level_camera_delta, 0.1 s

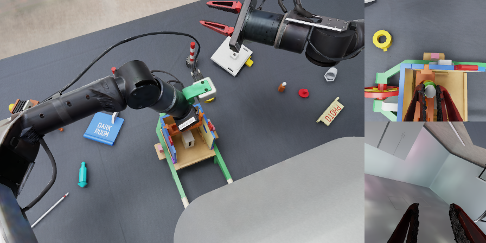R 56 388 413, -88 16 45, -32 50 -80, 28. L 28 587 282, 47 87 17, 37 -1 -93, 11. Camera 783, 0 91 41, 100 0 0

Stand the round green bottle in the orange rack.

R500500500500500500501 L498500502501500500489
